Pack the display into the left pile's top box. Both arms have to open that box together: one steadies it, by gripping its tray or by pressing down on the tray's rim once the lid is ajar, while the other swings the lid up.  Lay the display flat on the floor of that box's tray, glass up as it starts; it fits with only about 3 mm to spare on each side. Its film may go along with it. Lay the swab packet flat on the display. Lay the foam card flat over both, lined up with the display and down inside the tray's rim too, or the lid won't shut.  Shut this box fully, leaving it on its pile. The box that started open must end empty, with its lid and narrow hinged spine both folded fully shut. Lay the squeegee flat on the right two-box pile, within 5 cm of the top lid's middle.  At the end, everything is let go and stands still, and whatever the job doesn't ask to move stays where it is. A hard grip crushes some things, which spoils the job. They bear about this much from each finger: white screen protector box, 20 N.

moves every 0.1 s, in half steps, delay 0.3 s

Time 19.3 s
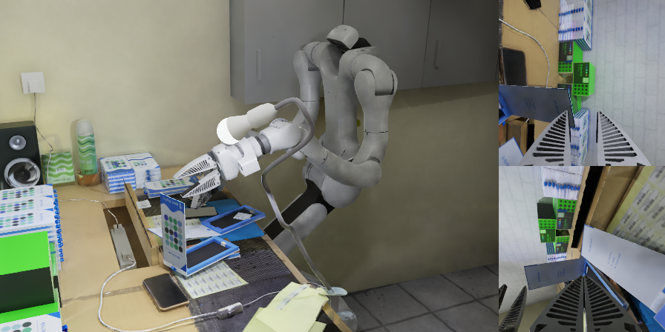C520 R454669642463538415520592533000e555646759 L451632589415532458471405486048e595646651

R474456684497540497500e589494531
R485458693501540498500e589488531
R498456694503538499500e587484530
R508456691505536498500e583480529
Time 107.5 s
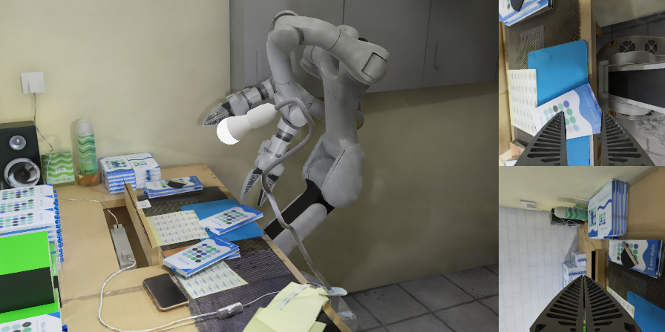C520 R453633750414539467536592515000e603637777 L499687690456588484584547529064e527531676

hold
hold
hold
hold
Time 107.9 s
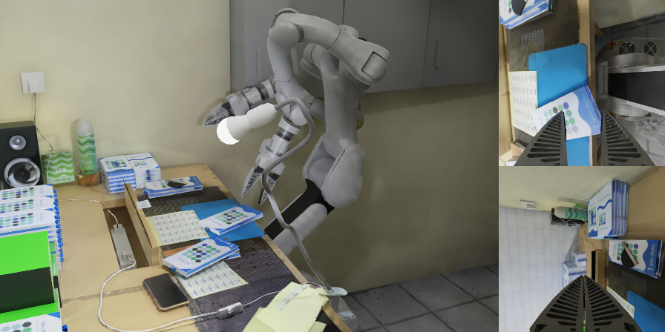C520 R453633750414539467536592515000e603637777 L499687692455588485583547529064e528530679

L513476500
L523450500
L523436500
L523434496
L511458498e533456508
L501482498e518478515
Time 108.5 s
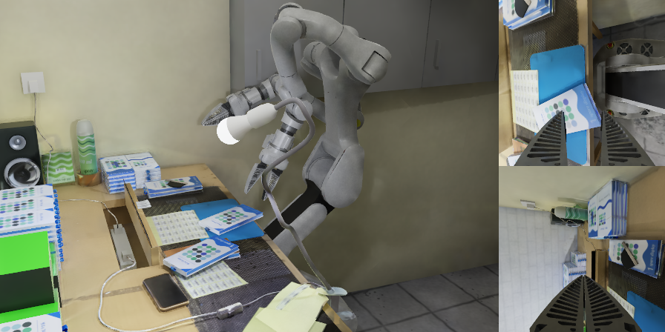C520 R453633750414539467536592515000e603637777 L503681692456589485584546529064e531525678

L496496500
hold
hold
hold
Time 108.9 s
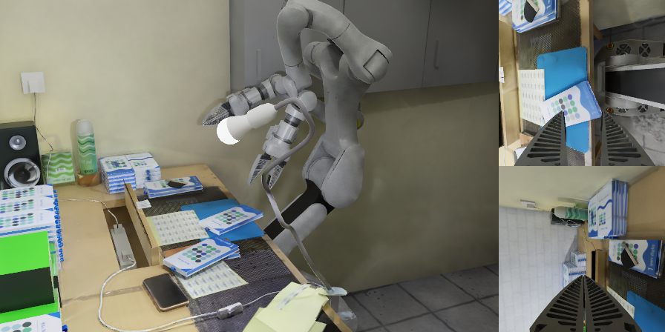C520 R453633750414539467536592515000e603637777 L505674691456588485583547529064e536518678

hold
hold
hold
hold
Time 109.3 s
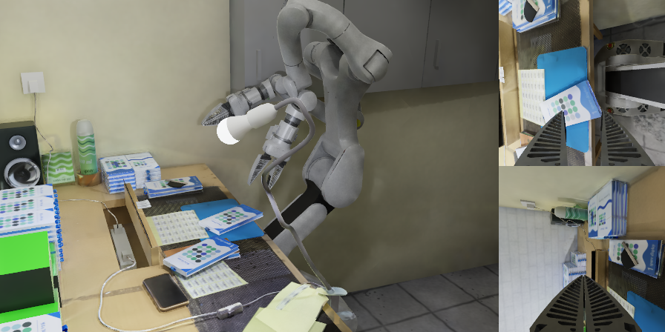C520 R453633750414539467536592515000e603637777 L505674691456588485583547529064e536518679

hold
hold
hold
hold
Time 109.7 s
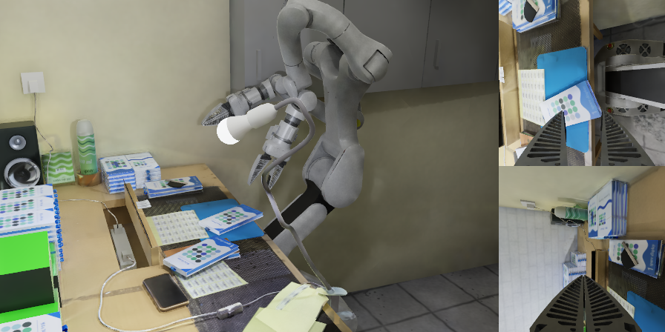C520 R453633750414539467536592515000e603637777 L505674691456588485583547529064e536518679

hold
hold
hold
hold
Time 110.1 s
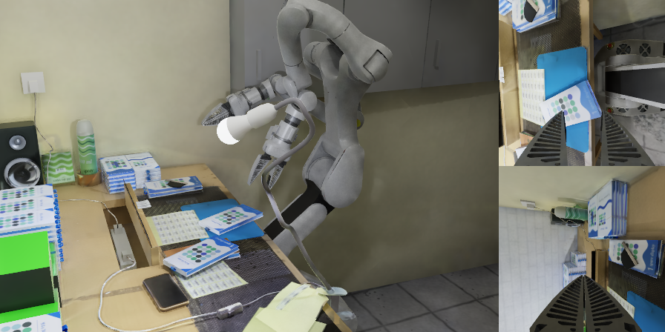C520 R453633750414539467536592515000e603637777 L505674691456588485583547529064e536518679

done
